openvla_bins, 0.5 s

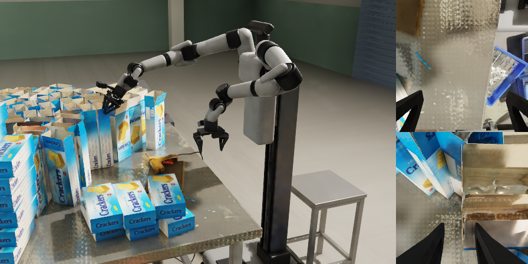R -434 -98 1967, -59 81 -3, -45 -30 84, 33. L 54 74 1769, 1 94 34, 94 -12 31, 89. Camera 871, 0 -94 -34

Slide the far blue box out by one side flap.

122 131 126 128 129 128 0 128 128 128 128 128 128 252
